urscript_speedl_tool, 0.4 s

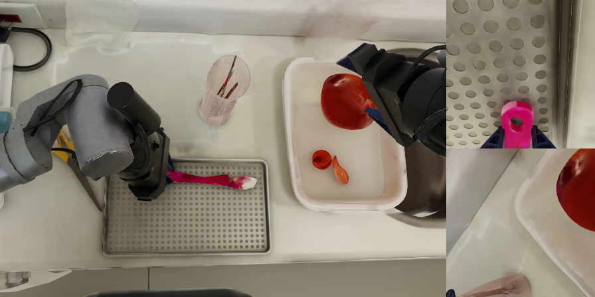R 281 594 272, -12 82 56, 63 50 -59, 91. L 9 822 179, 31 95 -2, 7 0 100, 19. Camera 837, 13 95 27, 99 -13 0

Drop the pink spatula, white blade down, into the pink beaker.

speedl(in_tool([0.000, 0.000, 0.000, 0.00, 0.00, 0.00]), a=5) # right
rq_move(29) # right
speedl(in_tool([-0.034, 0.006, -0.097, 0.00, -0.01, 0.01]), a=5) # left
rq_move(255) # left
